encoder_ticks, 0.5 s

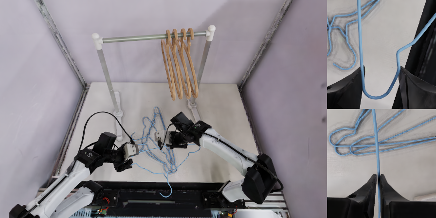R joints 43 85 68 -49 -17 -52, 227 -68 148, 9 47 -88, 98 10 15, 5. L joints -27 50 35 -42 31 37, 153 153 118, 19 -68 -71, -96 -28 2, 49. Camera -116 -4 958, 57 0 -82, 1 -100 1
2532,3019,2824,1486,1855,1458,5,1742,2621,2441,1574,2399,2473,49

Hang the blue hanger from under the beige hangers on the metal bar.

2517,2981,2872,1412,1831,1449,28,1744,2619,2442,1600,2399,2452,8
